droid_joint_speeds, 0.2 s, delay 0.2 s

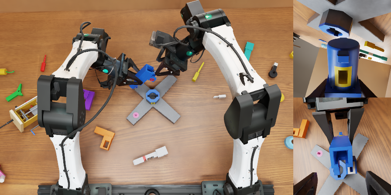R joints 16 124 116 -78 -41 -56, 388 -16 191, -12 65 -75, 95 -14 -28, 58. L joints -8 127 97 -67 59 -97, 377 52 120, -20 -84 -51, 97 -8 -24, 30. Camera 21 36 913, 34 -1 -94, -2 -100 0

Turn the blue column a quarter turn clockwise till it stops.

[0.04, 0.02, -0.06, 0.09, -0.05, 0.01, 0.40, 0.00, 0.00, 0.00, 0.02, 0.00, -0.03, 1.00]
